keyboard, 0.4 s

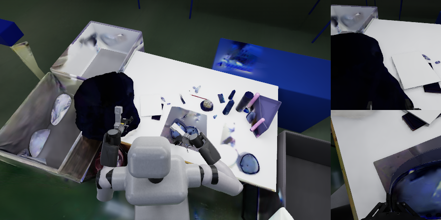R 63 1264 472, -49 81 32, 65 10 75, 3. L -284 1161 601, 7 60 80, 100 0 -9, 70. Camera 1335, 0 87 50, 100 0 0

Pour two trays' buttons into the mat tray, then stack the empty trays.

R> d8 r27 w15 k5 e6 j14 x3
